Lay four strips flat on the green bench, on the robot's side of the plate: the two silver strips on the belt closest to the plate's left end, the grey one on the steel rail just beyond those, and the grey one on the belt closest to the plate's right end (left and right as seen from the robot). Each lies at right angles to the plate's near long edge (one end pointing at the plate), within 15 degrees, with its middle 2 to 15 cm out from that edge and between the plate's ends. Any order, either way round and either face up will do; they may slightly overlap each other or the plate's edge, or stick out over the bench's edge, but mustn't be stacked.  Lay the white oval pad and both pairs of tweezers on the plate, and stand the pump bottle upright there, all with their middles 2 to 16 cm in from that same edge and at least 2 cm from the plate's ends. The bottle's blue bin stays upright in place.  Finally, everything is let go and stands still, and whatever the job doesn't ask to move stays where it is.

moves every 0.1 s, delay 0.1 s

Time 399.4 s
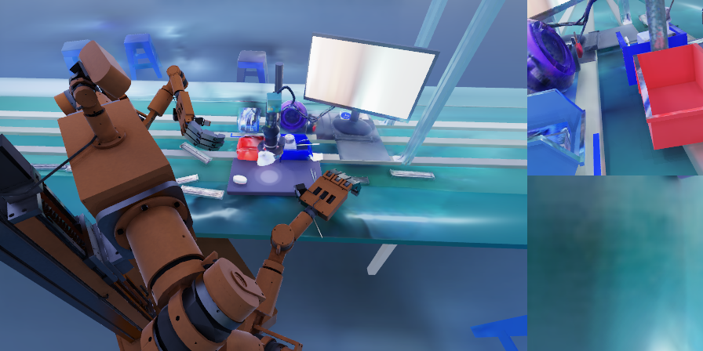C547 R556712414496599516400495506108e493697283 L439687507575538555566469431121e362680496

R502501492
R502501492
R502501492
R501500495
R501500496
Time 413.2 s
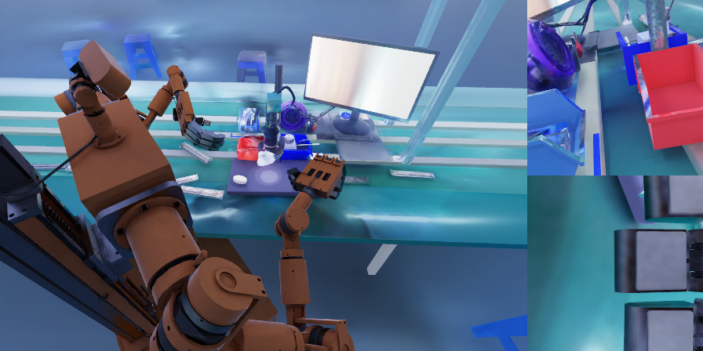C547 R550699420501600499400500492007e524684286 L439687507575538555566469431121e362680496

R496496531495498501500
R498506520497499501500
R499515510
R499520503
R500520501
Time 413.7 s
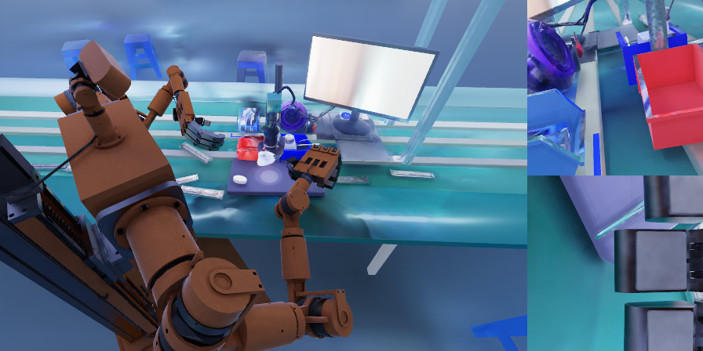C547 R549703431499600494400498491007e524681298 L439687507575538555566469431121e362680496

R499517500e485510498
R499513500e486509499
R499506500500499500505
R500500500499499500505
R499497501500500500514
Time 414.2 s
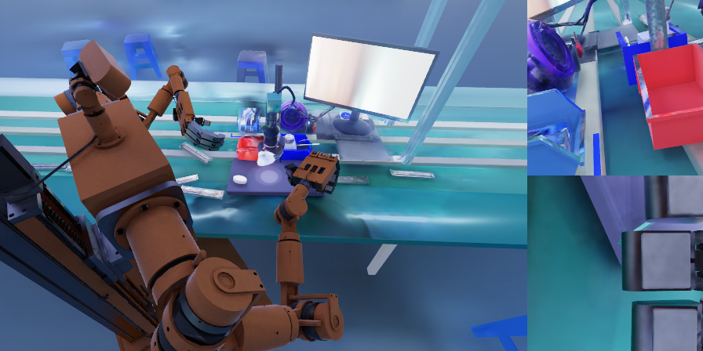C547 R548708431499600493401499490011e520684298 L439687507575538555566469431121e362680496

R500495500500500500516e497502501
R500497500
hold
hold
hold
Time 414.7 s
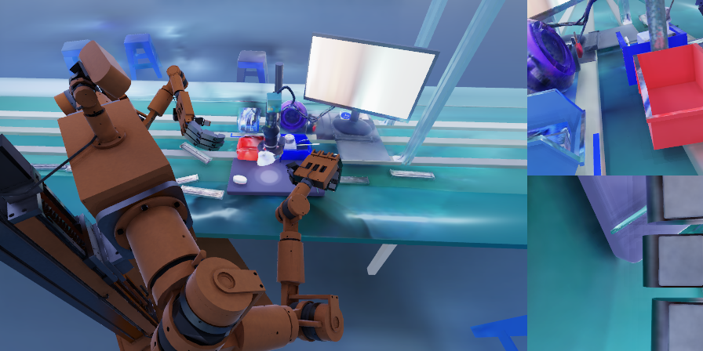C547 R550707431500600493400499491025e519684298 L439687507575538555566469431121e362680496

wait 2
R499491500501503501509
R498482499502505502509
R494475499503512506511
R492473498504519510511
R487467502502518516514
R485463504500515521513
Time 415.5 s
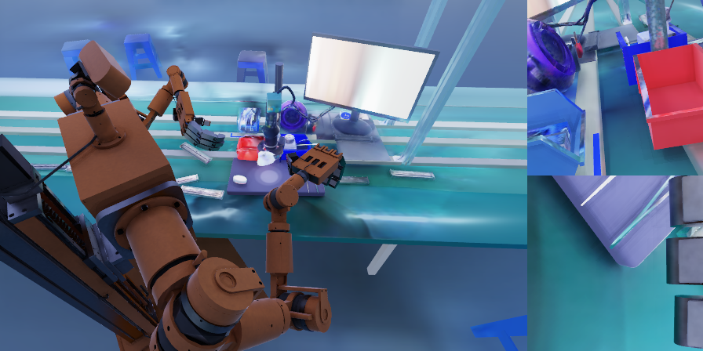C547 R546696431487599498401487510048e514685306 L439687507575538555566469431121e362680496

R485460511500505524516
R485461516500496525512
R489464523504488522516
R491468526508482519512
R492471534512480512509
